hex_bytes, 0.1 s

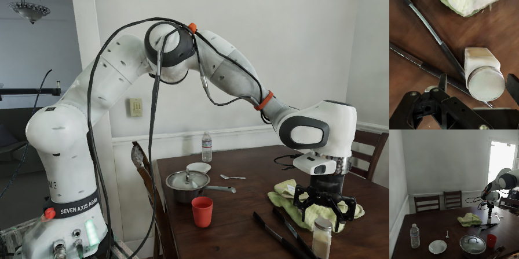R 342 402 524, -4 100 1, 86 4 -51, 78. Camera 498, -1 22 98, 100 3 0

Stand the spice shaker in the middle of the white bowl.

8027FF82D7F48018021CE
